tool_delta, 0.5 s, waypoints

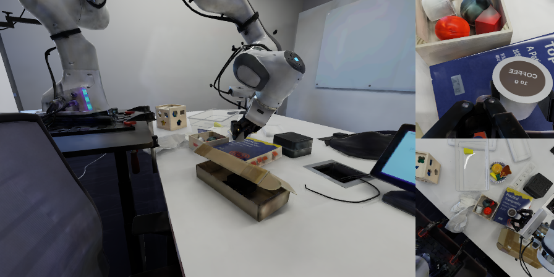R 125 218 705, -27 75 60, 93 2 38, 41. Camera 315, 0 31 95, 100 0 0

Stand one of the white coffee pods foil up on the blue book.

R492510517498530498460
